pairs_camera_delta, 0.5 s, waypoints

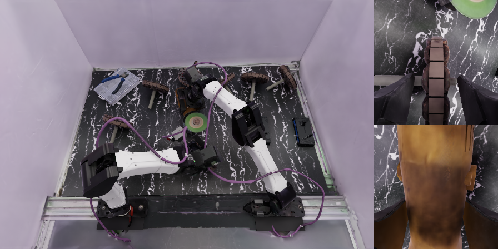R 7 -70 1108, -32 24 91, 92 -15 36, 66. L 49 110 923, 4 -30 95, 76 -61 -22, 57. Camera 951, -3 -51 -86

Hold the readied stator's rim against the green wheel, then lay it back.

R: position x=+1 y=+3 z=+3 rotation rx=-0.2 ry=+0.2 rz=-0.1 grip=-42 | L: position x=+7 y=+7 z=-2 rotation rx=-0.1 ry=+0.2 rz=+0.3 grip=-13
